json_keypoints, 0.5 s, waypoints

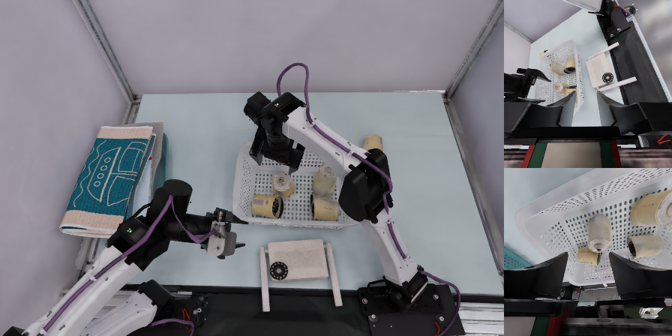R 360 -19 132, 25 -6 -97, -40 -91 -5, 86. L 125 76 221, -3 -91 -42, -88 22 -42, 45. Camera -171 24 959, 54 3 -84, -5 -100 -6
{"right": {"points": [329.8, -11.9, 247.5, 381.2, 29.2, 134.1, 338.4, -67.4, 129.1]}, "left": {"points": [127.6, 185.4, 270.7, 96.0, 83.3, 207.2, 153.2, 69.4, 234.2]}}

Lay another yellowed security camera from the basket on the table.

{"right": {"points": [323.5, -15.1, 242.2, 370.7, 19.1, 124.7, 329.8, -78.2, 127.4]}, "left": {"points": [127.5, 185.5, 270.6, 95.6, 83.6, 206.9, 153.1, 69.5, 233.9]}}
